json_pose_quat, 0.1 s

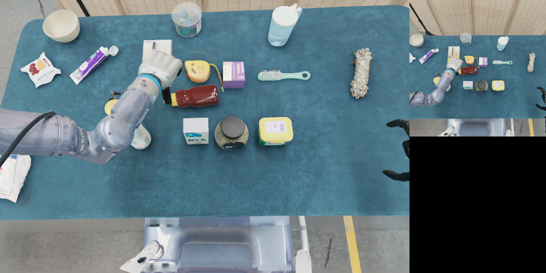R 310 -379 173, 37 54 -76, 89 2 45, 93, tips -33 75 127, -43 156 129, -41 81 83, -51 85 62, -65 76 51. L 501 114 118, 2 -6 -100, 98 -21 3, 78, tips -17 78 133, -9 145 145, 11 77 95, 23 85 78, 40 86 69. Camera 150 0 715, 33 4 -94, 1 -100 -4
{"right": {"position": [0.310, -0.379, 0.173], "rotation": [0.035, -0.609, -0.712, -0.347], "gripper": 0.093, "thumb": [-0.033, 0.075, 0.127], "index": [-0.043, 0.156, 0.129], "middle": [-0.041, 0.081, 0.083], "ring": [-0.051, 0.085, 0.062], "little": [-0.065, 0.076, 0.051]}, "left": {"position": [0.501, 0.114, 0.118], "rotation": [0.027, 0.779, 0.627, -0.012], "gripper": 0.078, "thumb": [-0.017, 0.078, 0.133], "index": [-0.009, 0.145, 0.145], "middle": [0.011, 0.077, 0.095], "ring": [0.023, 0.085, 0.078], "little": [0.040, 0.086, 0.069]}}

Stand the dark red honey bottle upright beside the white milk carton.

{"right": {"rotation": [0.035, -0.610, -0.712, -0.346], "gripper": 0.097, "thumb": [-0.033, 0.076, 0.127]}, "left": {"position": [0.510, 0.096, 0.105], "rotation": [0.064, 0.713, 0.696, -0.059], "gripper": 0.083, "index": [-0.009, 0.145, 0.146]}}
